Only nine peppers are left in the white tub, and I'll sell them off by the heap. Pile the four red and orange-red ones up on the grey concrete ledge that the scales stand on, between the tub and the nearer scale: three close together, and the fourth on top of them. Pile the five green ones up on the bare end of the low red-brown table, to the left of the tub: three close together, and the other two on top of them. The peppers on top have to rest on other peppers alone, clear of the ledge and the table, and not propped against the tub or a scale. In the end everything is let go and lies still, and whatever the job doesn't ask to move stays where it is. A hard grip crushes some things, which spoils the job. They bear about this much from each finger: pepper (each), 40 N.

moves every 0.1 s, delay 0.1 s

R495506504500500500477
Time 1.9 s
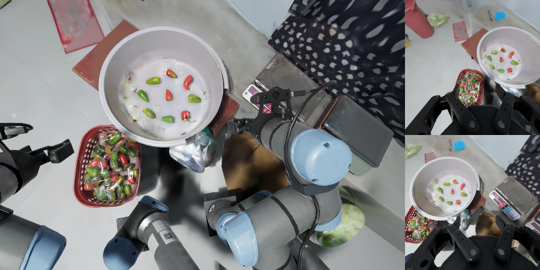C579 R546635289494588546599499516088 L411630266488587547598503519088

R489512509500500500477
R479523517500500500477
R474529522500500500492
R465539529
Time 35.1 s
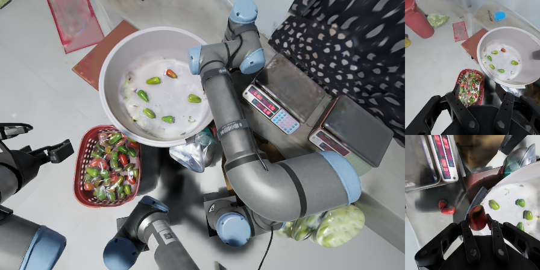C579 R545690364500600500428500431045 L411630266488587547598503519088

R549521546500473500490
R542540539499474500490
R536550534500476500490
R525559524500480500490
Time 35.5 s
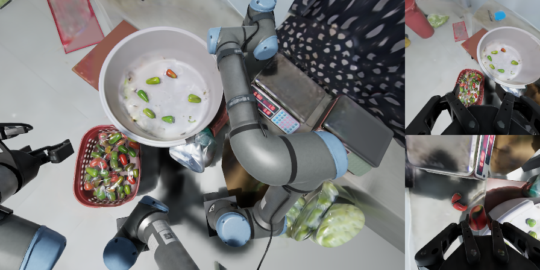C579 R561702379500600499455500411045 L411630266488587547598503519088

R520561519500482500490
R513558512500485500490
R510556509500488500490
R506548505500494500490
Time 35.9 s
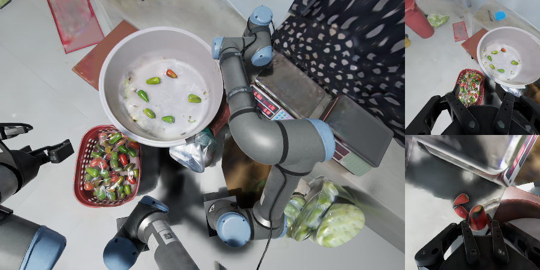C579 R566721384500600500472500404045 L411630266488587547598503519088

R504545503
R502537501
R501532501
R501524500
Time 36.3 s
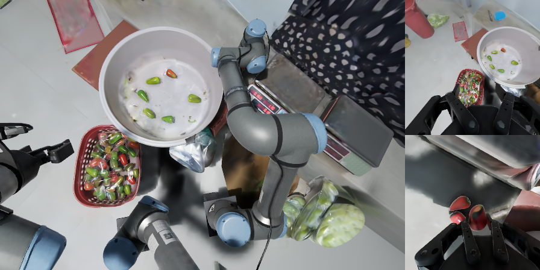C579 R567736385500600500475500403045 L411630266488587547598503519088

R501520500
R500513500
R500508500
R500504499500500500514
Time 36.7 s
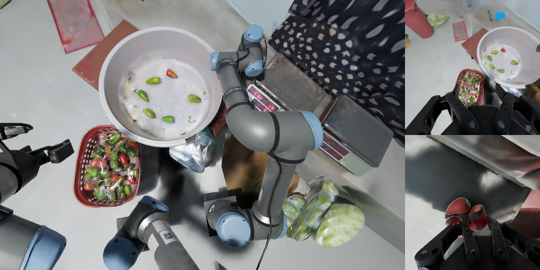C579 R568743385500600500475500403045 L411630266488587547598503519088

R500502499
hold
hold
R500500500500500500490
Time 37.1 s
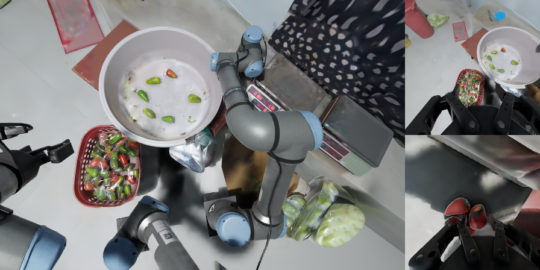C579 R568743385500600500475500403059 L411630266488587547598503519088

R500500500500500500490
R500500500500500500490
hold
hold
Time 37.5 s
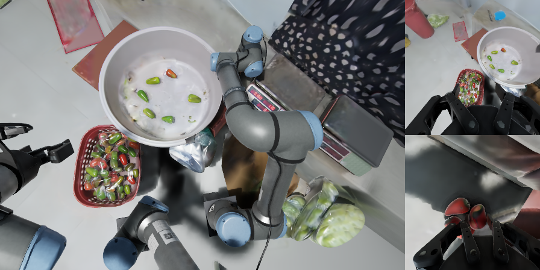C579 R568743385500600500475500403048 L411630266488587547598503519088

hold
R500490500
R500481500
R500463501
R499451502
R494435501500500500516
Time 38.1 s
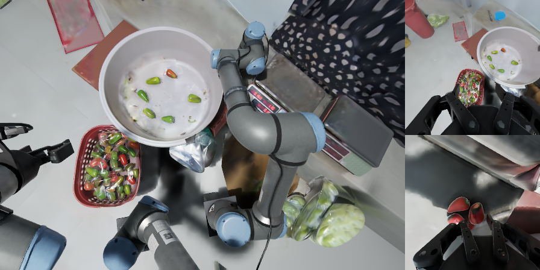C579 R568735385500600499475499403048 L411630266488587547598503519088

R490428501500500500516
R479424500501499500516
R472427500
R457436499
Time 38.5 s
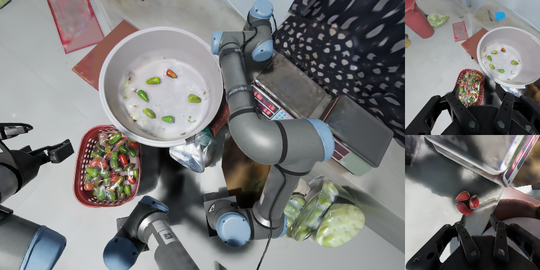C579 R563710385500600499476499403064 L411630266488587547598503519088

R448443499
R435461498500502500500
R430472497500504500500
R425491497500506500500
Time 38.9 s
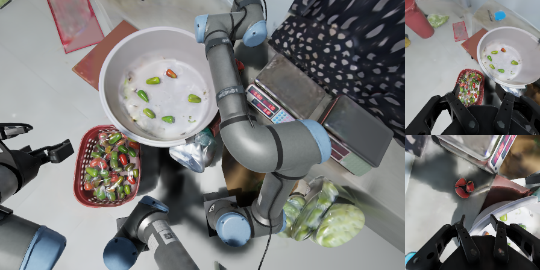C579 R539692384500600499474499404064 L411630266488587547598503519088

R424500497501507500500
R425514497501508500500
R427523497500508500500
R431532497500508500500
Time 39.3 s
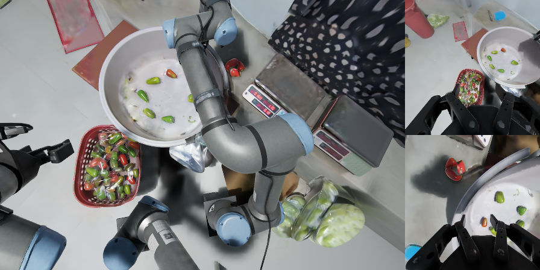C579 R515694383500600500466500406064 L411630266488587547598503519088

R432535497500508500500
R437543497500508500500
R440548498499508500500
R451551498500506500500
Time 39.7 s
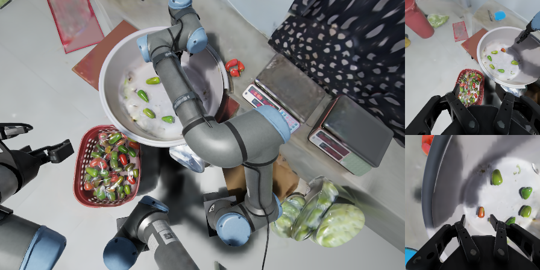C579 R491707382500600500456500410064 L411630266488587547598503519088

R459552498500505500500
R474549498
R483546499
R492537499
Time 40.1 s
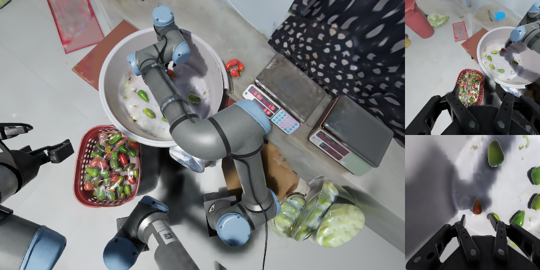C579 R477726382500600500451500413064 L411630266488587547598503519088

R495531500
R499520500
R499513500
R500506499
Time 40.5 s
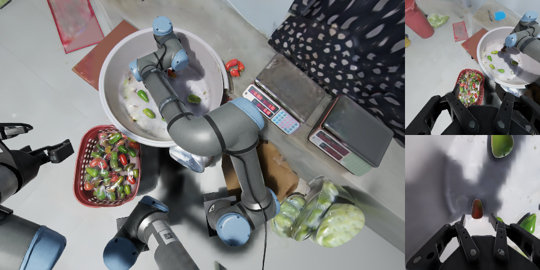C579 R476736382500600500451500413064 L411630266488587547598503519088

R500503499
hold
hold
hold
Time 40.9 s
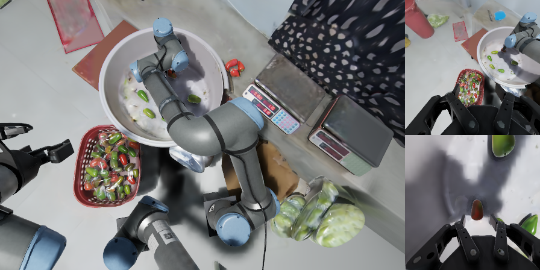C579 R476737382500600500451500413064 L411630266488587547598503519088

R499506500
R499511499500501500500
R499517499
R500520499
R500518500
